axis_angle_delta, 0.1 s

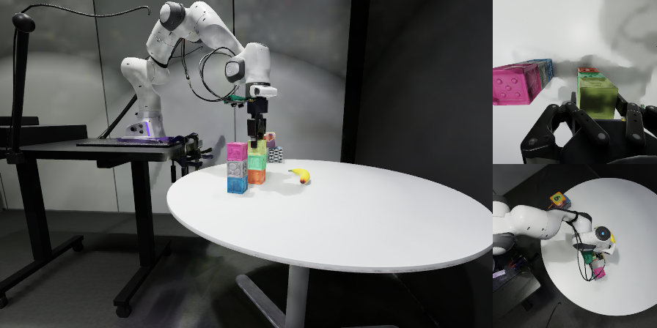R 571 -370 141, 0 0 -100, 32 95 0, 62. Camera 582 -1221 245, -6 98 -20, 100 6 0

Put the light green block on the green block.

position: -0.7 0.5 1.4; rotation: 0.64 0.77 0.00 1.3; gripper: 8.4
